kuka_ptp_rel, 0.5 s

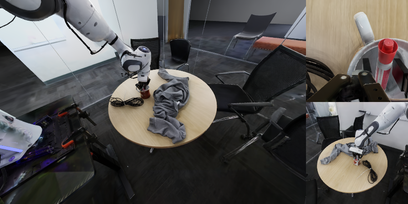R joints 4 64 0 -85 29 145 67, 659 90 77, -3 29 -96, 100 3 -3, 33. Camera 341 -501 589, 39 57 -72, 76 -64 -10

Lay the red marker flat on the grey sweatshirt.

PTP_REL {A1 -0.05, A2 -0.16, A3 0.06, A4 -0.10, A5 -0.12, A6 -0.03, A7 0.09}
GRIP(32.7)
